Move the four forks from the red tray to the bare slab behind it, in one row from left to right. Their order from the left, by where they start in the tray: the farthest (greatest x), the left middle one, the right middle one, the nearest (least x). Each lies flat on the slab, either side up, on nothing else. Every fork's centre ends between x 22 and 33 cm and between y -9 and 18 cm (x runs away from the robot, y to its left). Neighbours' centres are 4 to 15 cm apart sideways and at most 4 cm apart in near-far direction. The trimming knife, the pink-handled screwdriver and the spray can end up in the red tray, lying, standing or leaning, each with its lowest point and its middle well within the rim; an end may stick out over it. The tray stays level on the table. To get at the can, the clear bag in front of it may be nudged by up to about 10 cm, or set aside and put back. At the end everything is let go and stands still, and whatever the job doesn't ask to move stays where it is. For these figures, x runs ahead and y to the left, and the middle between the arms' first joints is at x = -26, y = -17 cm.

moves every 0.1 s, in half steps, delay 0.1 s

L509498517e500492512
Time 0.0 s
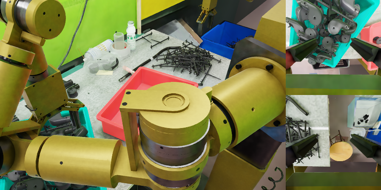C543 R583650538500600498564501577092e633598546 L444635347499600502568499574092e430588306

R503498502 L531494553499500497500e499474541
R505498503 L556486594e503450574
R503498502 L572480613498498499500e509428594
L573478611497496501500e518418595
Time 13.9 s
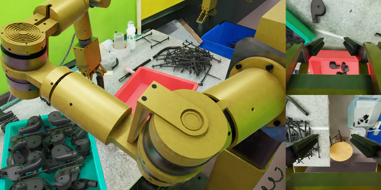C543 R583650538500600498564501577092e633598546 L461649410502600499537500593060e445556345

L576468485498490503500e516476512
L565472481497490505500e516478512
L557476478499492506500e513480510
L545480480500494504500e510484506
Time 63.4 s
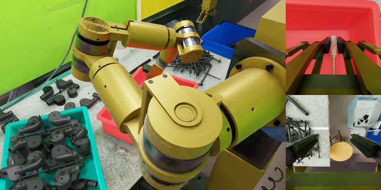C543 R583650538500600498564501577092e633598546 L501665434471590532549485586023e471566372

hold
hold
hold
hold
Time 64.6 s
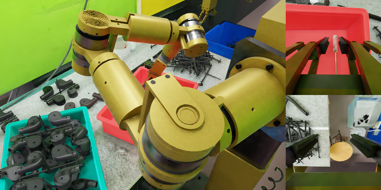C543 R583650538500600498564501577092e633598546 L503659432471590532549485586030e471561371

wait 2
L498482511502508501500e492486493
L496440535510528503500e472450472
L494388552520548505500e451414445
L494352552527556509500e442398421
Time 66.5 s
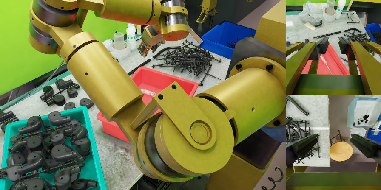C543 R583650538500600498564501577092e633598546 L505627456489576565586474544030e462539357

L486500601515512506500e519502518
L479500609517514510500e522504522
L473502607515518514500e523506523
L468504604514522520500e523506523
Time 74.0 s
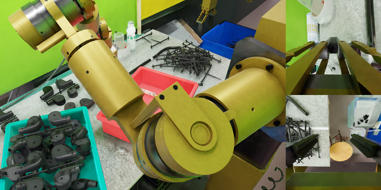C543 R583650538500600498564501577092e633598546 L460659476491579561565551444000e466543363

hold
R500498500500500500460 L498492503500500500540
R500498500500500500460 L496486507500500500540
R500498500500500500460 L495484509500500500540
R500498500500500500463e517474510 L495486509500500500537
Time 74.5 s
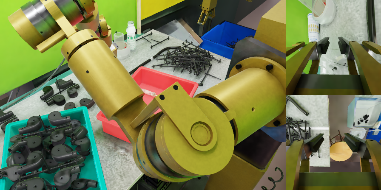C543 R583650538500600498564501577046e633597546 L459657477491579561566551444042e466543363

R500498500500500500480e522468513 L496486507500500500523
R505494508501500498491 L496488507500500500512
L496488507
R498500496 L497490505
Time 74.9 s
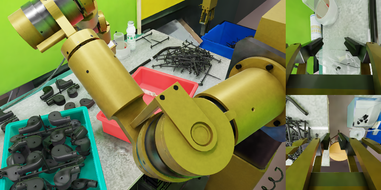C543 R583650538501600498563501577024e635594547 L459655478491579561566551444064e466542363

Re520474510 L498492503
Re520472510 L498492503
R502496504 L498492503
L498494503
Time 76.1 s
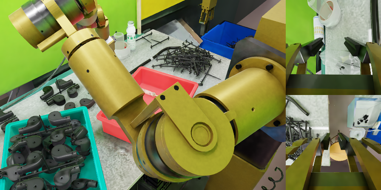C543 R583649538501600498563501577024e638588549 L458651480491579561566551444064e466542363

Re511484504 L498496503
R501498498e511484504 L499494502
R502496501 L499496502
L499496502
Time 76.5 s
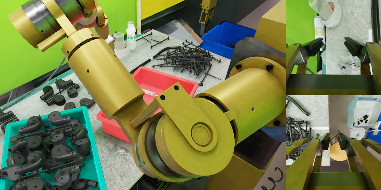C543 R583649538501600498563501577024e639587549 L457650481491579561566551444064e466542363

hold
hold
hold
hold
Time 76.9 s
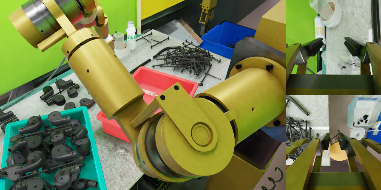C543 R583649537501600498563501577024e639587549 L457650481491579561566551444064e466542363

hold
hold
R487496487499498502500e492498498
R451482452498492508500e463496492
R413462408495482513500e424492478
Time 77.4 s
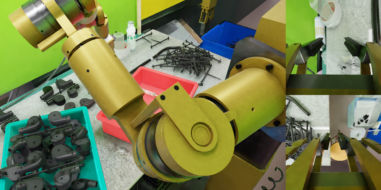C543 R579648534499600497562503578024e634585548 L457650481491579561566551444064e466542363

R391442367493474516500e393482464
R384422335493468519500e375466449
R397412322496464519500e371452435
R419412324500464516500e380442424
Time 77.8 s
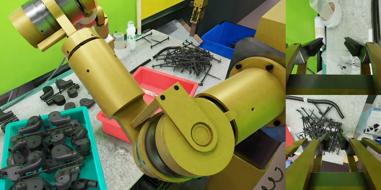C543 R557633503488599491545514588024e614580539 L457650481491579561566551444064e466542363

R445422342503466514500e399442423
R467440376506472510500e425450434
R483464423503484507500e456466457
R495484469501494503500e482486483
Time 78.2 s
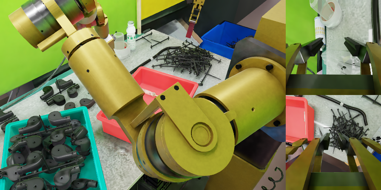C543 R550621477483598490527514595024e598572528 L457650481491579561566551444064e466542363

R500496493
hold
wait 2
R497518486502496497500e492506490
R491566453503490490500e472524469
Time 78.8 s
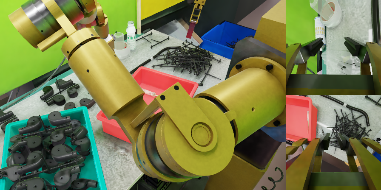C543 R549622475483598490525514596024e595572523 L457650481491579561566551444064e466542363

R491618413506482482500e453544442
R500656391511474478500e443556420
R513662389513472482500e447558410
R520640407513474487500e459550420
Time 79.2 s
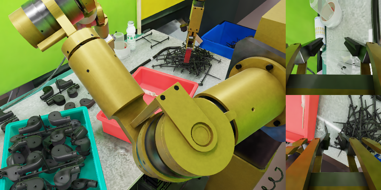C543 R548646459494600494514506599024e588578514 L457650481491579561566551444064e466542363

R520590440510480492500e475532443
R511536474505492496500e489512475
R504508493
hold
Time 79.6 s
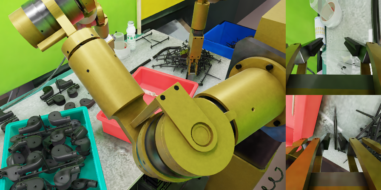C543 R551662448500600499503501600024e583585504 L457650481491579561566551444064e466542363

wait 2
R496504502
R492506505
R494506506
R494506506
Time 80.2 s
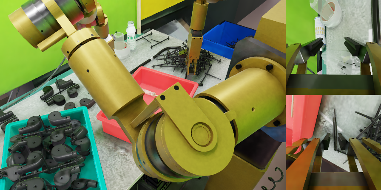C543 R549662448500600499503501600024e583585504 L457650481491579561566551444064e466542363

R495504504
R499506502
R500508500
R500508500
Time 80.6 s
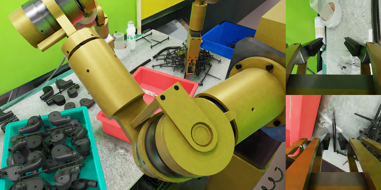C543 R549663449500600499504501600024e583585504 L457650481491579561566551444064e466542363

R500508500
R500508500
R502506501
R502506501
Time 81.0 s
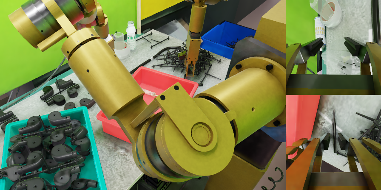C543 R549665449500600499504501600024e583586504 L457650481491579561566551444064e466542363

R500506500
R501504498
R500504500
R500506500
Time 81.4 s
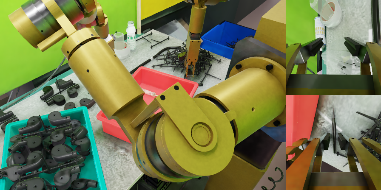C543 R549666449500600499504501600024e583587504 L457650481491579561566551444064e466542363

R500506500
R500504500
R500504500
R500506500
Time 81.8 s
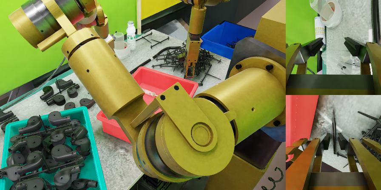C543 R549667449500600499504501600024e583587504 L457650481491579561566551444064e466542363

R502506501
R500502500
hold
hold
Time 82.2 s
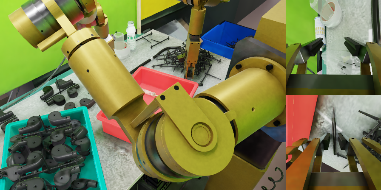C543 R549667449500600499504501600024e584587504 L457650481491579561566551444064e466542363

hold
R501500498500500500476
R501500498500502500476
R500500500500500500487
R500500500500500500489
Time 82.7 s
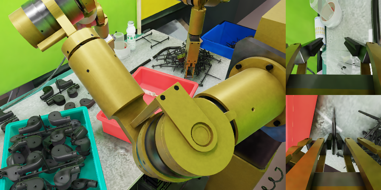C543 R549667449500600499504501600012e584587504 L457650481491579561566551444064e466542363

R500500500500500500489
R500500500500500500489
R500488500
R500476500
R499476502
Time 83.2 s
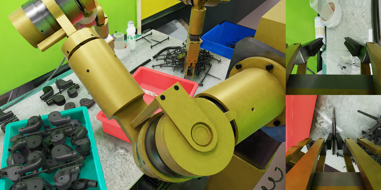C543 R549666450500600500504500600012e583587504 L457650481491579561566551444064e466542363

R498478499
R500476500
R500486500
R497494501
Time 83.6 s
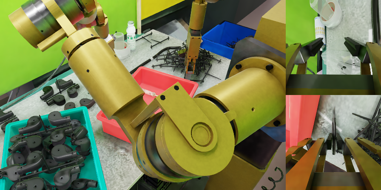C543 R549662450500600500504500600012e583584504 L457650481491579561566551444064e466542363

hold
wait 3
R452438490488520512490e503468511
R371310470464554532490e507408527
R359268472457556537490e513390529
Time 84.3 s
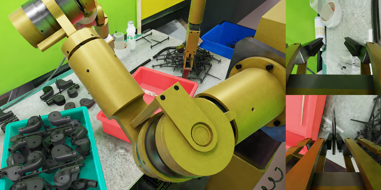C543 R537645445489599489523513596012e583578506 L457650481491579561566551444064e466542363

R427366494479526520490e510438518
R483466506497506505490
hold
hold
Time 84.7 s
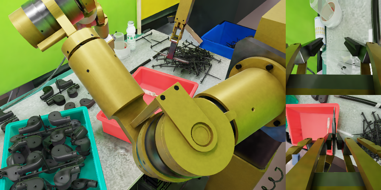C543 R527627445478596481532525591012e584569508 L457650481491579561566551444064e466542363

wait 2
R492516486e496508495
R473556456496502502490e488528481
R458600419493502503490e481552465
R456630394491500504490e479566453
R465634386491498504490e481568449
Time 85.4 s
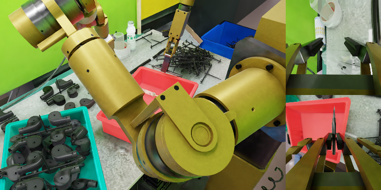C543 R520641433475594478532530590012e582574504 L457650481491579561566551444064e466542363

R481616400492496505490e486558452
R494574429495496504490e493538468
R503532472e497516486
R501506494
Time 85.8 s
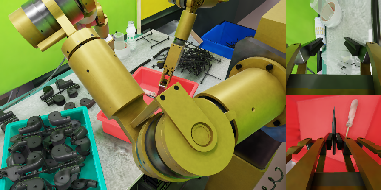C543 R516661416473592473530535589012e580585496 L457650481491579561566551444064e466542363

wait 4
R501502498
R500504500
R500506500
R500506500
R500506500
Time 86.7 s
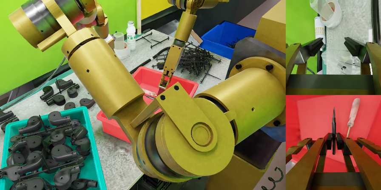C543 R516661416472592473530535589012e580585496 L457650481491579561566551444064e466542363

R500506500
R502504501
R503504499
R500504500
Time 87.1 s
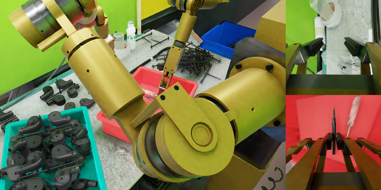C543 R516662416473592473530535589012e580586496 L457650481491579561566551444064e466542363

hold
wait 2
R500500500500500500515
R500500500500500500515
R500500500500500500512
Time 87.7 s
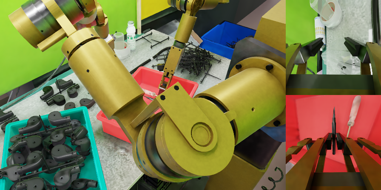C543 R516662415473592473530535589023e580586496 L457650481491579561566551444064e466542363

hold
hold
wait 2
R503488502
R506478506
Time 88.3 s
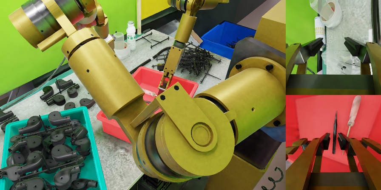C543 R516662416473592473530535589024e580585496 L457650481491579561566551444064e466542363

R507474509
R507472509
R507472509
R501482505
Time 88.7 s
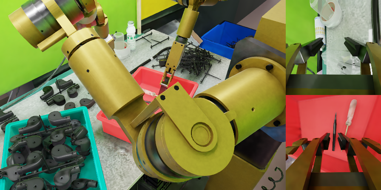C543 R518658417473592473530535589024e580583497 L457650481491579561566551444064e466542363

R499494502
hold
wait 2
R502486515e503490511
R511446551499504495500e512468538
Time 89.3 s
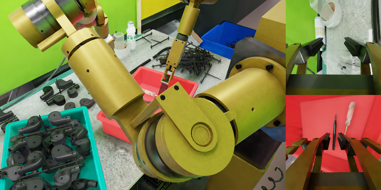C543 R518655418473592473530535589024e581579501 L457650481491579561566551444064e466542363

R526392597497508493500e527436567
R545340627498508496500e549410594
R572308645498506499500e570394605
R596294643e592390604
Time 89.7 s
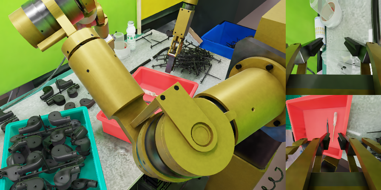C543 R531627441478593472535534587024e590566515 L457650481491579561566551444064e466542363

R609310633501500510500e604398592
R618334615503496511500e607414578
R602382586504496509500e589438553
R568428554504498509500e560464531
